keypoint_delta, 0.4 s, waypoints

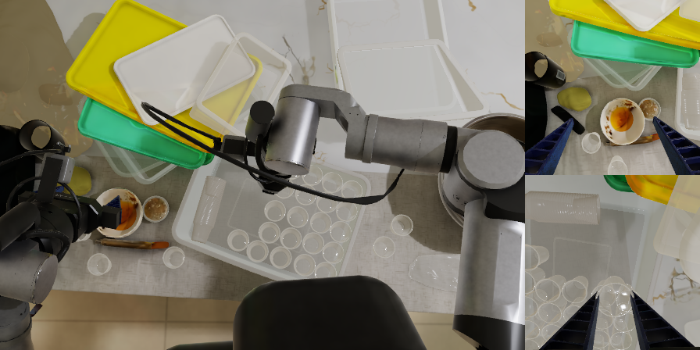R 18 972 244, -17 98 3, 18 0 98, 41. L -316 894 181, 9 82 56, 98 1 -18, 103. Camera 1068, 0 97 23, 100 0 0

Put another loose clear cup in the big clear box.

R490512504501500504499500496
